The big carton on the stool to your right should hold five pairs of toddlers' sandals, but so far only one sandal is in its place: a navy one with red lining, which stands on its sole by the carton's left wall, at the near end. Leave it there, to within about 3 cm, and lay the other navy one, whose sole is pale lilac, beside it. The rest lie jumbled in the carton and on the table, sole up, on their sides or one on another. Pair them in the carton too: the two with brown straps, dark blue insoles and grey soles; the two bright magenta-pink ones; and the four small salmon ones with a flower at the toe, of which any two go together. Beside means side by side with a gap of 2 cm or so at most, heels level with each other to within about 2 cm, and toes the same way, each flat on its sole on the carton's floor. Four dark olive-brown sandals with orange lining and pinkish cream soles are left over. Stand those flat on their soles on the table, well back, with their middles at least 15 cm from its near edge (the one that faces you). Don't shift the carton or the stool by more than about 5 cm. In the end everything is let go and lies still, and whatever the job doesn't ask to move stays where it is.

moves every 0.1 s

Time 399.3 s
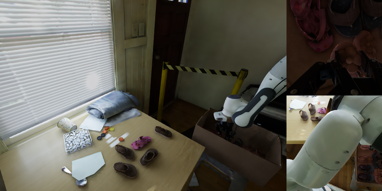C531 R653699430509600497553492415038e673538378

R500497497
R500497497
R500497497
R500497498
R500497498
R501497498
R501498498
R500498499
hold
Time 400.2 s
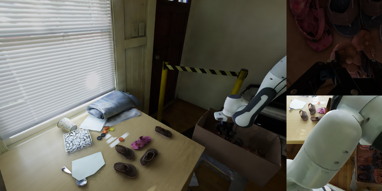C531 R653698429509599497553492415038e673537378

hold
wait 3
R499510498
R498519496
R497529495
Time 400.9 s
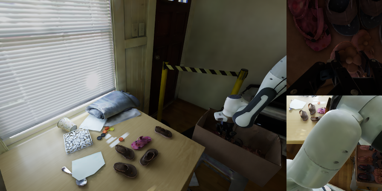C531 R653699428510599496552492415038e672537378

R496536496
R496533499
R497533503
R498531506
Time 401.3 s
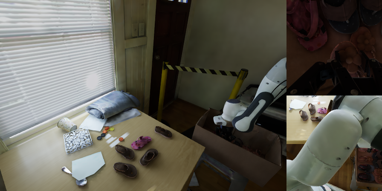C531 R652706425510599495552491415038e670542380

R498526508
R498525508
R498524508
R498523507
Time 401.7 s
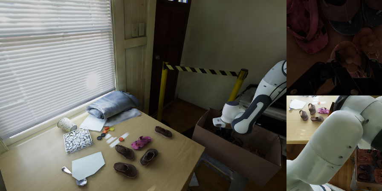C531 R652709426510599496552491415038e670545381

R498523507
R498520507
R498520507
R498520506
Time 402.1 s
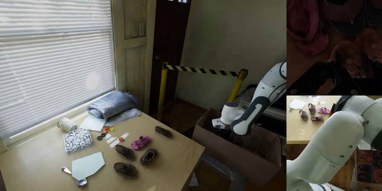C531 R652712426510599496552491415038e669548381

R499521506
R499519505
R499516506
R498514506
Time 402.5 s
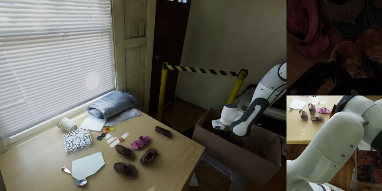C531 R652714426510599496552491415038e669550382

R498512506
R498512505
R499512505
R499511504500499500515
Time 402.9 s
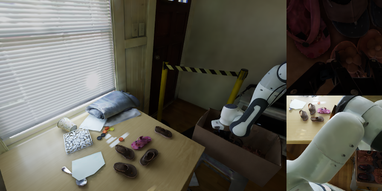C531 R652715427510599496552492415038e669551382

R499509503500499500515
R499505502500499500515
R500501501500500500509
hold
